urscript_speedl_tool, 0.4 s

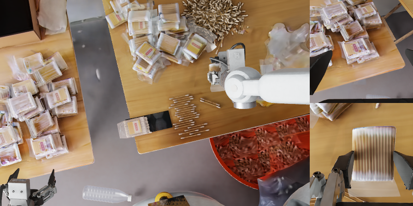R 214 1206 436, -5 90 43, 100 1 9, 53. L -332 1090 108, 3 60 80, 100 -1 -3, 98. Camera 1265, 0 96 27, 100 0 0

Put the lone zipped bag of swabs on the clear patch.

speedl(in_tool([-0.004, 0.081, 0.072, 0.12, 0.00, -0.25]), a=5) # right
rq_move(156) # right
speedl(in_tool([0.000, 0.000, 0.000, 0.00, 0.00, 0.00]), a=5) # left
rq_move(0) # left
